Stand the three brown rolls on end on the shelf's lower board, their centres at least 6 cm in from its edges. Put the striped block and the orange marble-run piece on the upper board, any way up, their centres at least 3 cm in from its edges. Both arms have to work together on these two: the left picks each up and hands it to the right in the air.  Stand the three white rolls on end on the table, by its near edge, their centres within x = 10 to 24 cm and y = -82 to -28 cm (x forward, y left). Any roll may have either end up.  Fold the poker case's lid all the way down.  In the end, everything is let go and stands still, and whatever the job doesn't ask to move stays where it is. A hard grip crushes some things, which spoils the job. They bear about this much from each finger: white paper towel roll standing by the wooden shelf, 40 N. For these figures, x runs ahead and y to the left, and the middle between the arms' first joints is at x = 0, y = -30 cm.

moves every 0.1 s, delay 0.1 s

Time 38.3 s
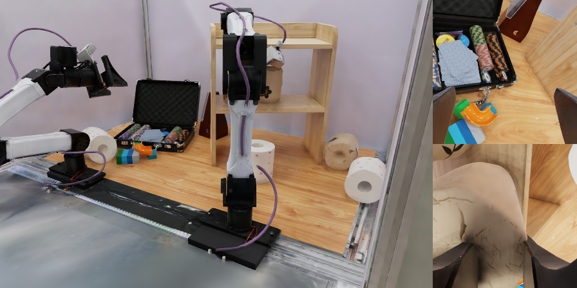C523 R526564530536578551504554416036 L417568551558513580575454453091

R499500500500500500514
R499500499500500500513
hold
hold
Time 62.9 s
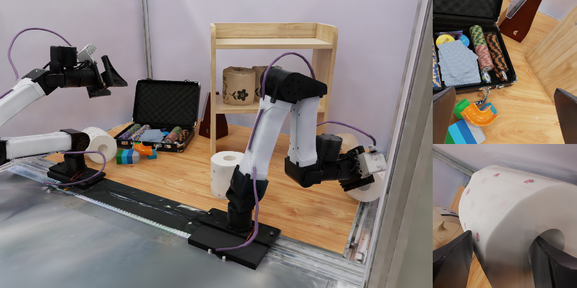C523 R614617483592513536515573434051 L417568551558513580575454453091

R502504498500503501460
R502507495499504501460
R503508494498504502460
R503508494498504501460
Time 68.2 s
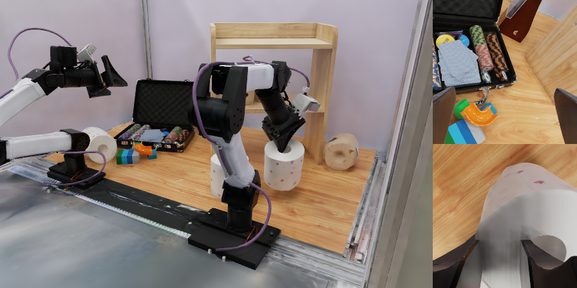C523 R549600488543584534541515410032 L417568551558513580575454453091

R490536492486493500490
R496542486489498500490
R497544482489499500490
R496535482489499500490
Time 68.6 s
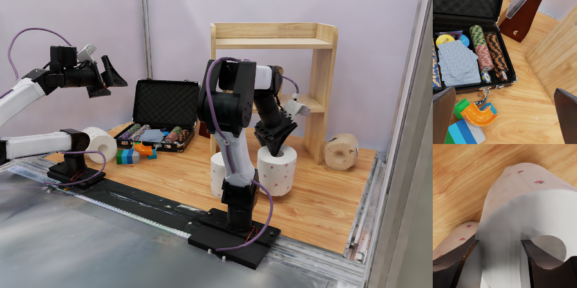C523 R545606488538588529547509412032 L417568551558513580575454453091

R497528484490499500490
R497521480488498500490
R496518474486498500490
R496515475486498500490
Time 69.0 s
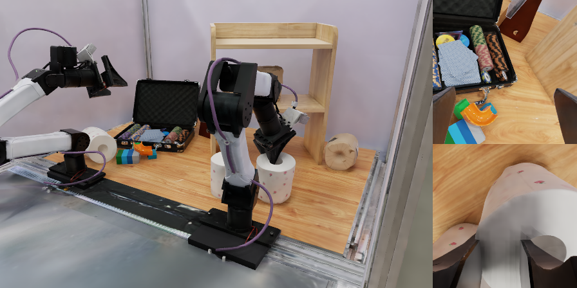C523 R545610487537588528548508412032 L417568551558513580575454453091

R496515475486499500490
R496515475486498500490
R496515476486498500490
R496515477487498500490
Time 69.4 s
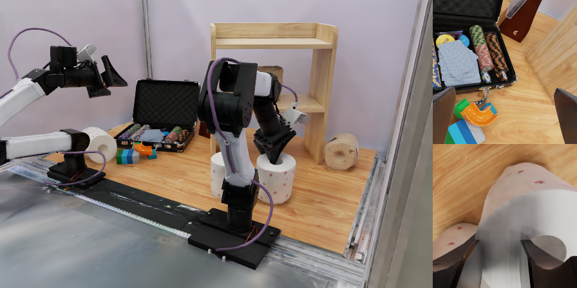C523 R545610487538588528547507412032 L417568551558513580575454453091

R496515477487498500490
R496514478488498501490
R497511482490499501490
R498507489493499501490
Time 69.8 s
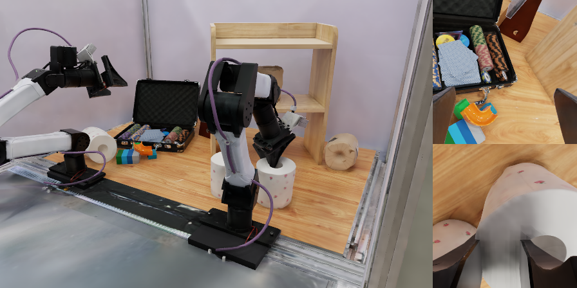C523 R544613483537590521549501413032 L417568551558513580575454453091

R499503495497500500490
hold
hold
hold
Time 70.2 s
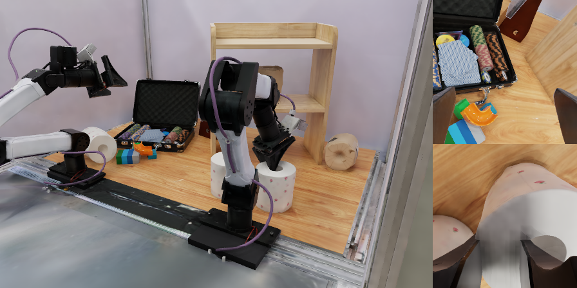C523 R544614480537591517549496413032 L417568551558513580575454453091

R500499502
R500499502
R500499502
R500499502
R501499502
R501499502
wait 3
R501499502
hold
hold
R500499501501500500514
R500499501501500500514
R500499501501500500513
hold
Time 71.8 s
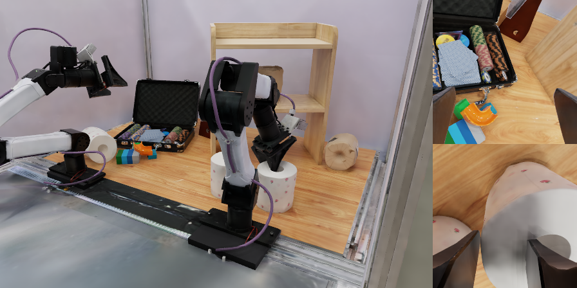C523 R544614481537591518549497413044 L417568551558513580575454453091

hold
hold
hold
R505497504506503491500
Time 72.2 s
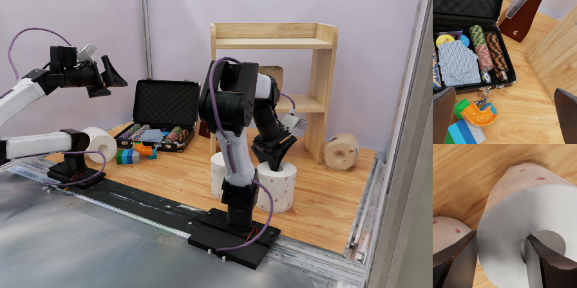C523 R544614481538591518549497413044 L417568551558513580575454453091

R511494508512506482500
R508494504513505478500
R505493500512503479500
R502483496505500486500
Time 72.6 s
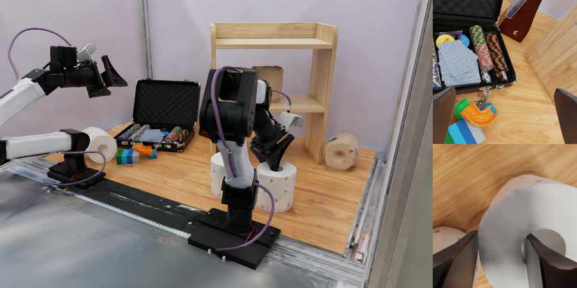C523 R544613482549583526549499413044 L417568551558513580575454453091

R500474492499497491500
R500466497496492496508
R499459505495485498508
R513460525496471493511
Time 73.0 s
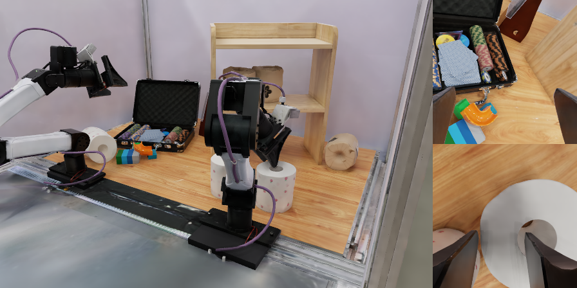C523 R544606482555577532552498414049 L417568551558513580575454453091

R524467542496458487506
R542488547495452483510
R551502552495449481507
R561505556501449477510
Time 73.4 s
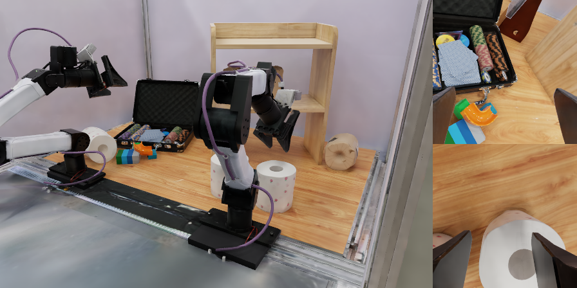C523 R553599489552574543572489432060 L417568551558513580575454453091

R566506557505449474506
R566505555509451472508
R567498554514452469500
R560496549515454467500
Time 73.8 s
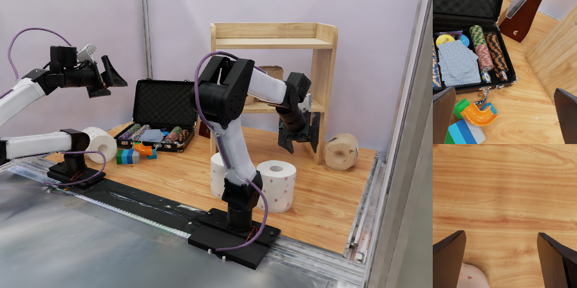C523 R574606498545568558589475461070 L417568551558513580575454453091

R554496543515456465500
R545494537515458462500
R540492533515459460500
R537484531515461456500
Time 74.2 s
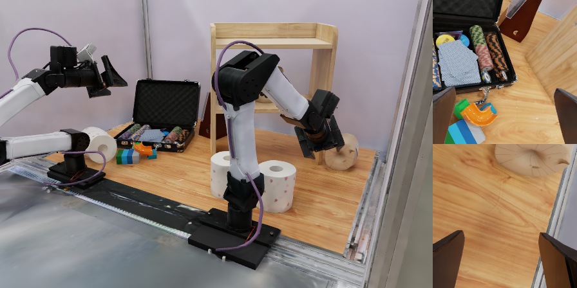C523 R591611506537552577589455488072 L417568551558513580575454453091

R537474531515463453500
R530478527513466454500
R525482523512469456500
R520488520510473461500
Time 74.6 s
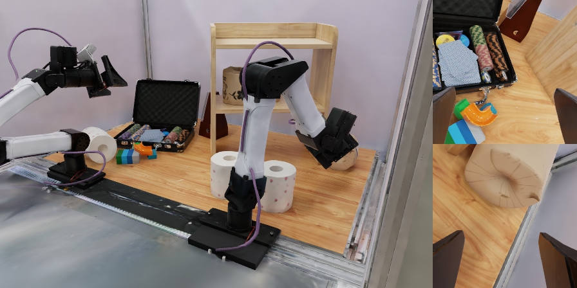C523 R604615510527533591568427507072 L417568551558513580575454453091

R516493518509476465500
R510494525508479471500
R505494533507482474500
R502490529506486481500
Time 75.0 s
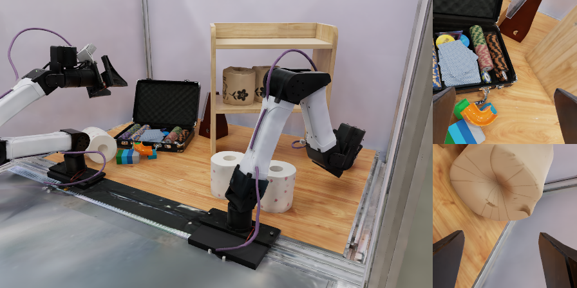C523 R608618513520525595550414512072 L417568551558513580575454453091

R499487522505489486500
R496485515504491490500
R497487511503493493500
R497490509503494495500
